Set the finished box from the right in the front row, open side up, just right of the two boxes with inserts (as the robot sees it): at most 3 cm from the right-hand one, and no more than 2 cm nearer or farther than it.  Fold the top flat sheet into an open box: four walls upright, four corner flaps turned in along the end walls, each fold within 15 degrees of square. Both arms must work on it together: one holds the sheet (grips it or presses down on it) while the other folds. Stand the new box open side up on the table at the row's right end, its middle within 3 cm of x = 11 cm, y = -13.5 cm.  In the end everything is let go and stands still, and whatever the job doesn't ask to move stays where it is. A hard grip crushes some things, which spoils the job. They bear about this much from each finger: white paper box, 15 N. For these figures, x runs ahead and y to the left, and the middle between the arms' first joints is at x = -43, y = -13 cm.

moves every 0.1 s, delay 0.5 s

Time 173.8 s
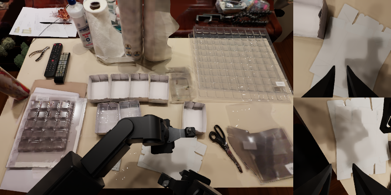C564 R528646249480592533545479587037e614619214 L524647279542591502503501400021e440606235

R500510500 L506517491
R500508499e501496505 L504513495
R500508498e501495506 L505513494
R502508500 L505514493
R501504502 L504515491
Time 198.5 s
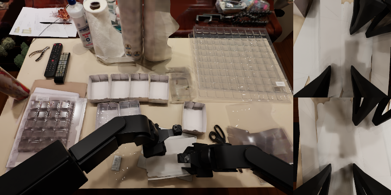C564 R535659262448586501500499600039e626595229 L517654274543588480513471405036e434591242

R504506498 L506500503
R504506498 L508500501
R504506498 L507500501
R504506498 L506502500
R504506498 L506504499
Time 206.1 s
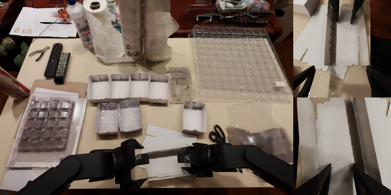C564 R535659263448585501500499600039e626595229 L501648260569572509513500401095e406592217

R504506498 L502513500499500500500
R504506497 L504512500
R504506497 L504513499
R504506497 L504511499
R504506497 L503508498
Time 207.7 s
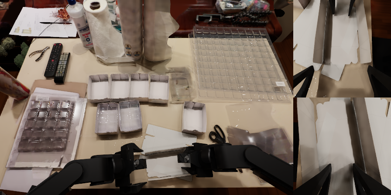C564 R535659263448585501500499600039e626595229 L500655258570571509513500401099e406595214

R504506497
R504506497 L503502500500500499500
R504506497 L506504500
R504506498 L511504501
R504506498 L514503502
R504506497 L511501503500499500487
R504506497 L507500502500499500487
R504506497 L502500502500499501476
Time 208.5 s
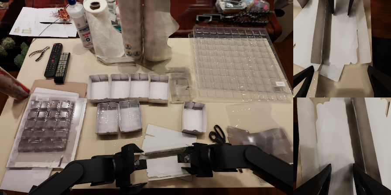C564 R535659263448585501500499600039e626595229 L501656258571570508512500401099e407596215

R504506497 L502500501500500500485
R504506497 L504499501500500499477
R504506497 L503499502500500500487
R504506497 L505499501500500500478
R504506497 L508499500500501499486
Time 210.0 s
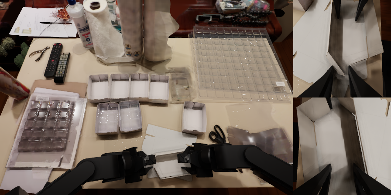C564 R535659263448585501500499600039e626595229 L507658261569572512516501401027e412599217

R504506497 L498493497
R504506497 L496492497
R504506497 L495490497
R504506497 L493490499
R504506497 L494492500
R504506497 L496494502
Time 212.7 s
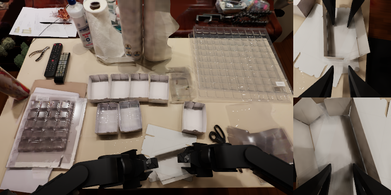C564 R535659263448585501500499600039e626595229 L506648257563577511518500402026e409596217

R504506497 L534508484501499506506e537525508
R504506497 L531512484501502501500e528520502
R504506497 L509527492
R504506497 L502533494
R504506497 L499525499
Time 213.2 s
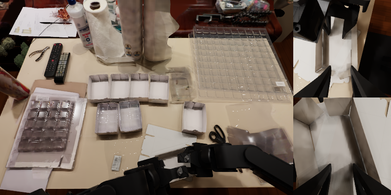C564 R535659263448585501500499600039e626595229 L518644253545587519527508404037e420603223

R504506497 L500515497498500501473
R504506497 L502507497500501499473
R504506497 L501509496498500499477
R504506497 L500512496495499500494
R504506497 L499511498496499501500
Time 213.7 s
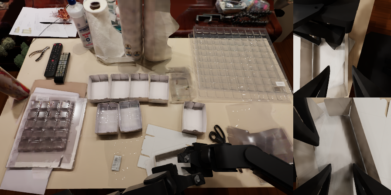C564 R535659263448585501500499600039e626595229 L527650250543588522526511404040e429609224

R504506497 L499509501498499501505
R502502497 L499508501499499501505
R500498497 L498508501499499501505
R501492497 L499507500499499501505
R502488497 L498507500
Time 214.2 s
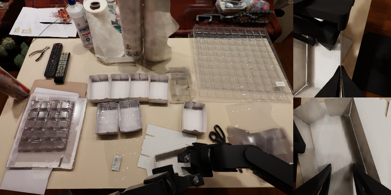C564 R535659263448585501500499600039e626595229 L528652249545587519525508403001e429610224

R501487498 L499506499
R500489500 L499503501499505501500
R501491501 L499499503499511501500
R502492502 L498496509501512500500
R502492502 L497491515503512500500
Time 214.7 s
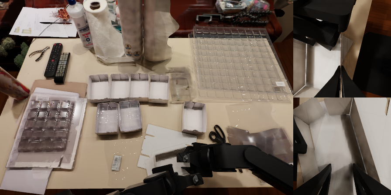C564 R535659263450587501501500600039e625595229 L528652249545587518525508403002e429610224

R502492502 L495494514502510501500
R502492502 L496498512502508501500
R502492502 L497500509502505501500
R500492502 L497500508502503501500
R499494501 L499497506
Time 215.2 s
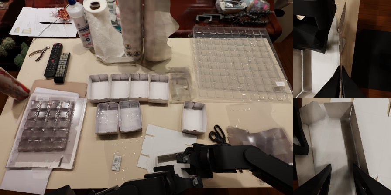C564 R535658262450587500501500600039e625595229 L528654248548588509511504401002e429608226

R499497500 L499495506
L500494506
L500494505
L500493505
L500494504
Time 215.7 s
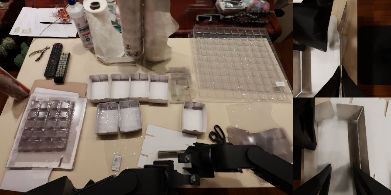C564 R536657262450587501501500600039e626594229 L527656250548588504501504400002e429604229

L500497501
hold
hold
hold
hold
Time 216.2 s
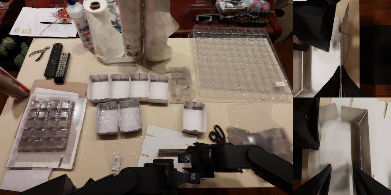C564 R536656262450586501500499600039e626594229 L527655251547588505500506400002e429603230

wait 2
R505501499 L500500501500500500514
R510502499500498500500 L500500500500500500514
R509505500 L500498500500500500517
R504506502 L500497500500500500510
R501508502 L500490500500500500506
R500509500 L501484499
R502512499 L498474501500497498500
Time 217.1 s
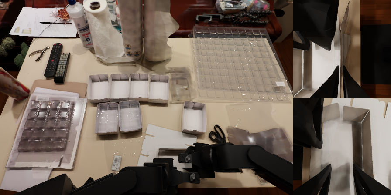C564 R536656262449586500499500600039e627594229 L526655251547588505500506400010e429603230

R504513498 L494468503499494498500
R503511498 L490474507498489498508
R501510496 L491483510497484497508
R500508495 L491492506495483497510
R500508495 L491497502494483497507
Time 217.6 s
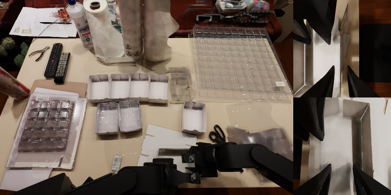C564 R538657263449586500499499600039e628593229 L526652251546589505501505400023e428602231

R500508495 L490502497492483497509
R499508495 L491501498492482497506
R500506496 L490499501493482497509
R500504497 L491499501494483497506
R501504498 L491501500493483498509
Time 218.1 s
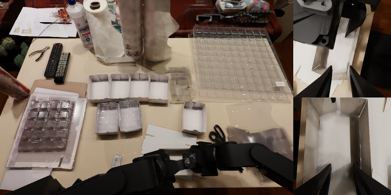C564 R539658263449586501499498600039e628593229 L520643257545588513525501403033e423600229

R501504498 L492501500493482498506
R501504498 L496501500494482498508
R501503498 L501501498495483498506
R500503498 L507500498495483497508
R501503498 L510500497495484497506e514508504
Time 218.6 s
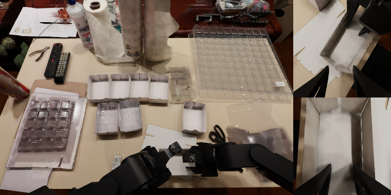C564 R539659263449586500499499600039e628593229 L514642260542589518555491417045e422605223

R501503498 L508501498495483498508e514504508
R500503498 L506502497495485500506
R501503498 L510495503497485499508
R500503498 L511495503497484498505
R500503498 L508497503496484499508e517495518
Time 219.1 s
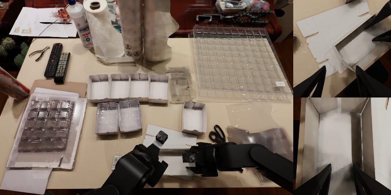C564 R539659263449586500499499600039e628593228 L510643263534591523580484443056e424609220

R500503498 L507500502495484499506e516490522
R500503498 L506501505497486501507
R501503498 L508507504497487500505
R500503498 L509521500497492500500
R501503498 L507526500498496500500e509510495
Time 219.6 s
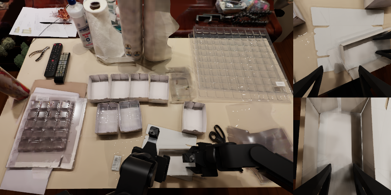C564 R539659263449586500499499600039e628593228 L509644264526593525595481474066e430611223

R500503498 L504528496497497500500e506510493
R500503498 L503526492496498500500
R501503498 L504519492497499500500
R501503498 L505516492497499499493
R500503498 L505513495498500499493
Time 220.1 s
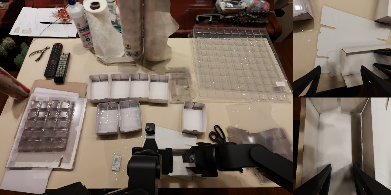C564 R539659263449586500499499600039e628593228 L510645267520594528598481495073e436610229

R500503498 L503515493497499499495
R501503498 L503513493497499499500
R500503498 L504512493497499498500
R500503498 L505511494497499498500
R501503498 L505513494497499499500
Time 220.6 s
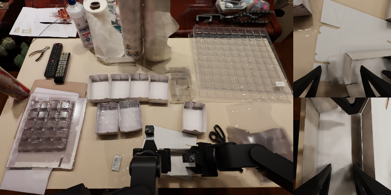C564 R539659263449586500499499600039e628593228 L510653267518594528598482497069e437612227

R501503498 L506512494
R500503498 L506510493497499498500
R501503498 L506508492497499498500
R501503498 L506506493498499498500
R500503498 L506505494
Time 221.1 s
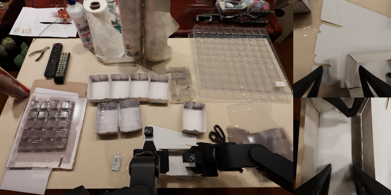C564 R539659263449586500499499600039e628593228 L509656267518595527598482497066e437614225

R500503498 L506506493e503503499
R500503498 L506505493e503503499
R501503498 L505504494
R500503498 L504503496
R501503498 L503504496
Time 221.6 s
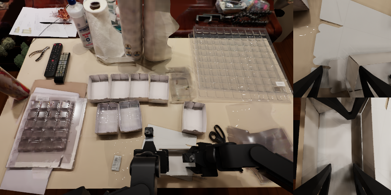C564 R539659263449586500499499600039e628593228 L509657267518595528598482498066e437614224

R501503498 L501504497
R501503498 L500503497
R501503498 L500503497
R501503498 L500503497
R501503498 L500503497
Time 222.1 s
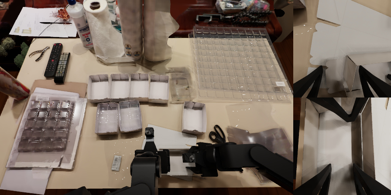C564 R539659263449586500499499600039e628593228 L511657267519594527598480499066e438615224

R500503498 L500503497
R500503498 L500503497
R501503498 L500503497
R501503498 L500503497
R501503498 L500503497
R500504498 L502502497499501501500
R501505498 L504500496499502501500
R501505498 L507500496
R501505498 L508500497
R501505498 L508499498
R501505498 L506499498
R501505498 L505495499
R501505498 L505492499
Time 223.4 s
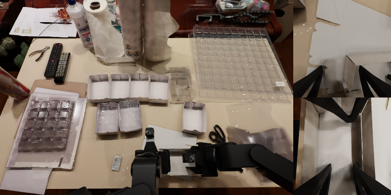C564 R539659263449586500499499600039e628593228 L511657267519594527598480499066e438615224

R501505498 L505492499
R501505498 L506490501
R501505498 L506488502
R501505498 L505487503
R501505498 L506485503502502498500
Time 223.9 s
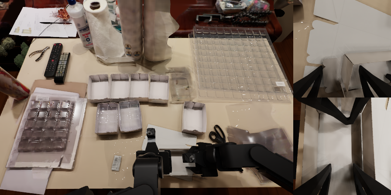C564 R539659263449586500499499600039e628593228 L512657266518595526598481500066e439615225

R501505498 L507484503502502498500
R501505498 L506485504502502498500
R501505498 L506486506503502498500
R501505498 L506486507504502498500
R501505498 L506486507504502498500
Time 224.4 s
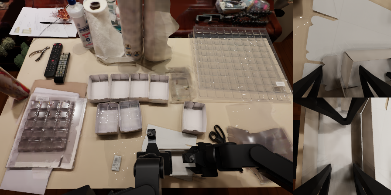C564 R539659263449586500499499600039e628593228 L512657265517596524598482500066e439614226

R501505498 L506486506503502498500
R501505498 L506486506503502498500
R501505498 L505486507503502499500
R501505498 L505487507503502499500
R501505497 L505487507504502498500
R501505498 L504491504503501499500
R501505497 L501495503
R501505498 L498497505
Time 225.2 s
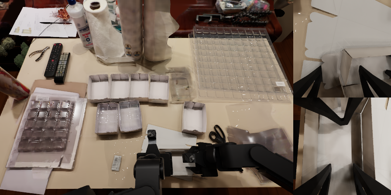C564 R539659263449586500499499600039e628593228 L512657264518596522598482501067e439614226

R501505497 L497499504
R501505498 L496501502
R501505497 L496501501
R501505497 L497502501
R501505497 L498501500
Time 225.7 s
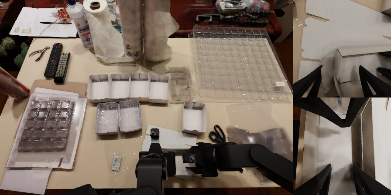C564 R539659263449586500499499600039e628593228 L515654265520595525598480498067e440613228

R501505497
R501505497 L501499501499499497500
R501505497 L502498502500498495500
R501505497 L503498500499498494489
R501505497 L504499497498499494489
R501505497 L504502492497499491483
R501505497 L503501493498499487490
R501505497 L501504493498499494483
R501505497 L497508494498498503489
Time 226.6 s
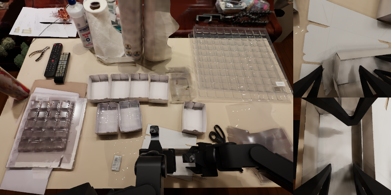C564 R539659263449586500499499600039e628593228 L515652267522594527597477498064e440613227

R501505497 L497507495502499509486
R501505497 L499505494504500511493
R501505497 L501501494505501510488
R501505497 L502500493505501510492
R501505497 L502502493503501512485
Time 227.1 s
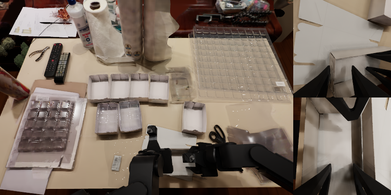C564 R539659263449586500499499600039e628593228 L517652266533591525594466499036e439617222

R501505497 L503501497501502513490
R501505497 L505498502501502508500
R501505497 L503499504502501503500
R501501498 L501500501501500500517e501503498
R501497500 L502500500500500500517
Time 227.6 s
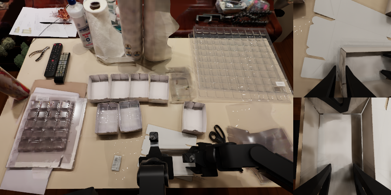C564 R539659263449586500499499600039e628593228 L513655263513594531599486501014e441613228

R505491500 L501496498499499498517
R508486501 L502491499499499497508
R512470500501499503500 L502481499500500497505
R517455502502499507500 L500472502501500497500
R522456507504500511521 L501470504502502495500
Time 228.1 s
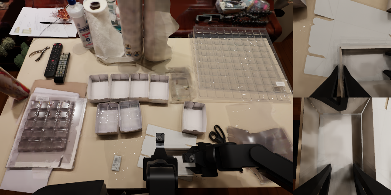C564 R539659263449586500499499600039e628593228 L514653263505594532600495499014e446607236

R523463512505501513521 L499477501502502495500
R528478510503501512534 L509492502497499492485e498503497
R530487510503501512524 L523500507493498489485e509514492
R528502510502503508528 L525504510495497490482
R525511510502503505517 L523516504494497492492
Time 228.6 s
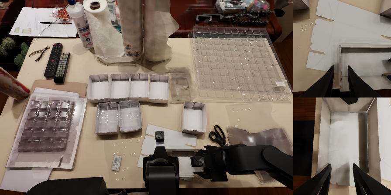C564 R545653259446584495497504600043e633590225 L515647263508595531600492500025e446605238

R511516509502502504512 L510528496494498496500
R503517510501502502505 L502529497496497499500
R498509509 L499522496496498500500
R492498509502500502500e495509500 L501519496497499499500
R494492508503500502500e498505499 L502517497
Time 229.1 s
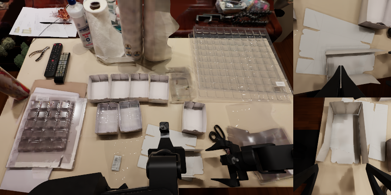C564 R557650260431572496496501600091e642585218 L522643267521593529598478499001e446606237

R495489509503501502500 L501520493497499499500
R496489509503500502500 L501518493497499499500
R496489508503500502500 L502512495497499499500
R496489509503500502500 L502510495497499499500
R496490507 L502510496
